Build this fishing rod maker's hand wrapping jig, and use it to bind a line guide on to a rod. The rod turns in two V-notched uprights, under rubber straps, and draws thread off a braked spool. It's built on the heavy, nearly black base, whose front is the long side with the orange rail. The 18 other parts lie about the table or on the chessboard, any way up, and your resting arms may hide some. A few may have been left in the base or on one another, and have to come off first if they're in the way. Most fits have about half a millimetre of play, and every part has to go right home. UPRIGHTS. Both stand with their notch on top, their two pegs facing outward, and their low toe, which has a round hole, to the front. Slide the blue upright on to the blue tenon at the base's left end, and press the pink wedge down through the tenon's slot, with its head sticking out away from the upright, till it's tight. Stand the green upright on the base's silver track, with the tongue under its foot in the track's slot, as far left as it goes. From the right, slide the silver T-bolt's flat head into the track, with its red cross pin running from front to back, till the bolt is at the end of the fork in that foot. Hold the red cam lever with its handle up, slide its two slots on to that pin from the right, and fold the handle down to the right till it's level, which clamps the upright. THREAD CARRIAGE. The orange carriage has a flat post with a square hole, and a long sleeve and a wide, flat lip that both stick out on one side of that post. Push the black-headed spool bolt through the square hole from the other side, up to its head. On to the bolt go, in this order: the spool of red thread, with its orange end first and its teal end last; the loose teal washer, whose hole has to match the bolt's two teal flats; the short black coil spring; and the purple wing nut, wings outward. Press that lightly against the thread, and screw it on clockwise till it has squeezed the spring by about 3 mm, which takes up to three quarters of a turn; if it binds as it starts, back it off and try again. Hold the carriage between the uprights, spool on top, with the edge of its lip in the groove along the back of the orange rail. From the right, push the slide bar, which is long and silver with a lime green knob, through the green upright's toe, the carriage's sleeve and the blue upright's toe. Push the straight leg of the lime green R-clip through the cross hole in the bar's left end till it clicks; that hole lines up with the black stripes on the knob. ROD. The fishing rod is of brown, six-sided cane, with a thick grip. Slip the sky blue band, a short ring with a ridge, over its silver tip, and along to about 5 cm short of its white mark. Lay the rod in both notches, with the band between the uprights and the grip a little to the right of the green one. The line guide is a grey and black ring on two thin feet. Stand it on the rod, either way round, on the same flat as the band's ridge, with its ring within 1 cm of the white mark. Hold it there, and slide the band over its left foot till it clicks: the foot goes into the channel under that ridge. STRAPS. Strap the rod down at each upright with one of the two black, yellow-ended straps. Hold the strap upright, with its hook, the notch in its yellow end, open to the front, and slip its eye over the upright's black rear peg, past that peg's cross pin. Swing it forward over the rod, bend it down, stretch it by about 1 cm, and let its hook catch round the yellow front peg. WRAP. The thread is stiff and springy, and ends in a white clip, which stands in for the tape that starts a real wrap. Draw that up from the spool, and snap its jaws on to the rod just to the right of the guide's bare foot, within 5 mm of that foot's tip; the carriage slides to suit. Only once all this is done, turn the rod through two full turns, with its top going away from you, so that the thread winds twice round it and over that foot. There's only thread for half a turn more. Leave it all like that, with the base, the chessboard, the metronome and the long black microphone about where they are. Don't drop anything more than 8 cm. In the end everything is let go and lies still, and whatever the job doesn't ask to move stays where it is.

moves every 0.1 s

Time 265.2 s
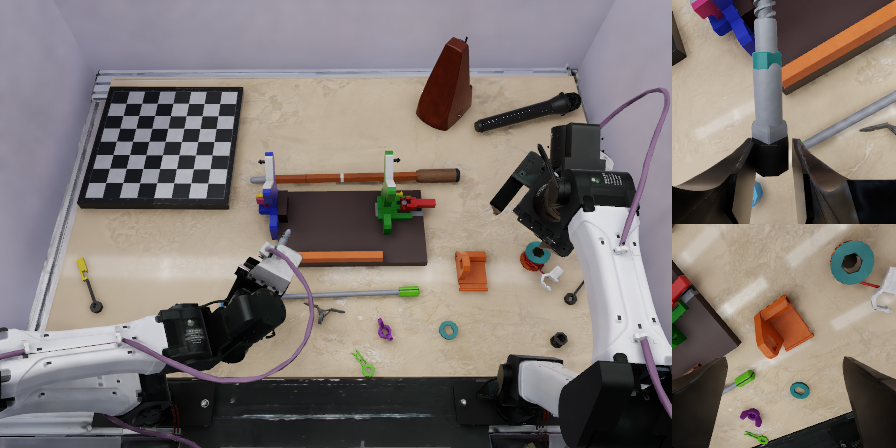C561 R577699355512589544576520439086 L472715341524546585586530460025

R496530488488522504500 L534466519525498496490
R496530487487522504500 L535464519525499496490
R497528487488521504500 L531467516523499496490
R496529486487521504500 L532466515523499496490
